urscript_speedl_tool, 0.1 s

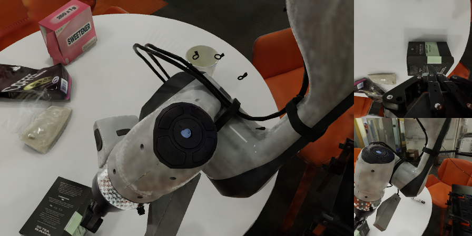R -144 593 274, -44 88 19, -39 1 -92, 0. Camera 755, 0 79 62, 100 0 0

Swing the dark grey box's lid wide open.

speedl(in_tool([-0.002, 0.007, 0.004, 0.00, 0.00, 0.00]), a=5)
rq_move(255)
